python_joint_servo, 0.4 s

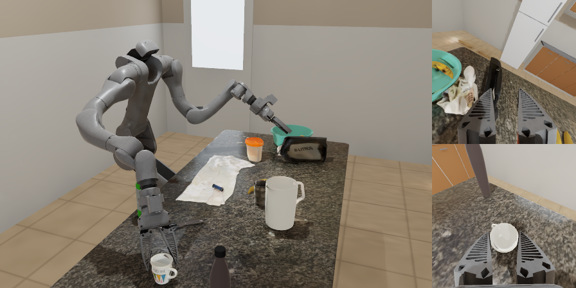R joints -84 -68 16 -77 100 -37 -41, 463 -775 64, 41 -49 -77, -77 -64 0, 79. L joints 56 4 -20 -119 -73 75 59, 650 321 183, 79 4 -61, 32 -87 36, 70. Camera 970 -1665 829, -32 88 -34, 94 34 0
right.servo_j([-1.467, -1.195, 0.280, -1.335, 1.750, -0.650, -0.724])
right.gripper.move(0.079)
left.servo_j([0.983, 0.076, -0.355, -2.068, -1.282, 1.301, 1.023])
left.gripper.move(0.070)

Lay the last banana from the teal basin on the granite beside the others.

right.servo_j([-1.487, -1.197, 0.434, -1.387, 1.788, -0.771, -0.816])
right.gripper.move(0.075)
left.servo_j([0.948, 0.118, -0.409, -2.001, -1.340, 1.218, 1.095])
left.gripper.move(0.075)
